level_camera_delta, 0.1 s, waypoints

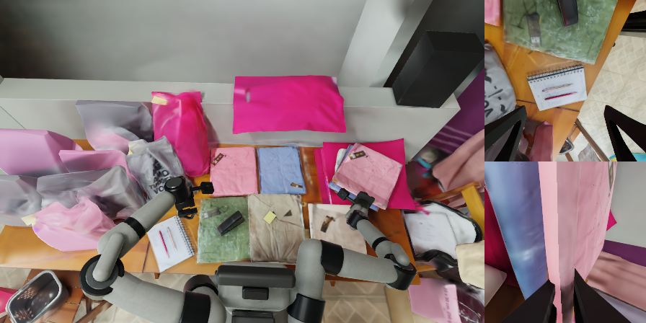R 565 1159 527, 49 49 72, 28 -87 40, 14. L -211 957 388, 4 99 -13, 30 -13 -95, 86. Camera 1246, -1 85 53, 100 1 0

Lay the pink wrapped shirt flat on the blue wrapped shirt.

R500502500499500500512 L500499500501501500501
